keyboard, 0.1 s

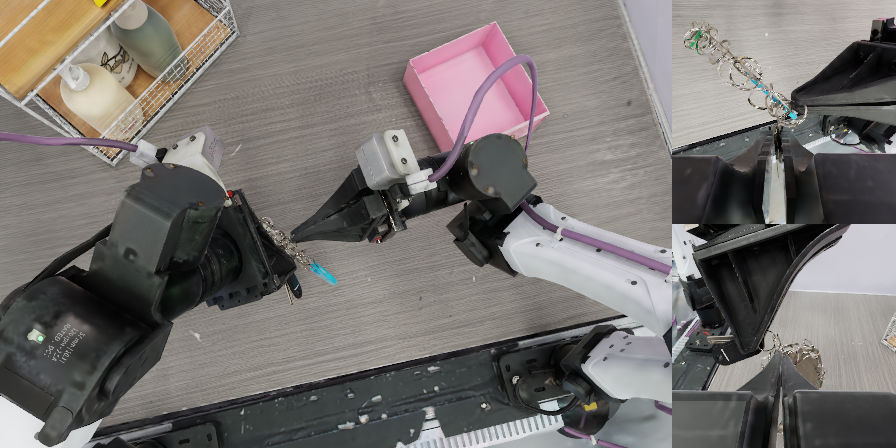R -38 528 89, -94 -10 -33, -33 2 94, 3. L -64 526 56, 38 83 41, 85 -49 21, 6. Camera 764, 0 98 18, 100 0 0

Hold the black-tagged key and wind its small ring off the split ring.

R> r1 s1 x3 L> f2 l2 x6
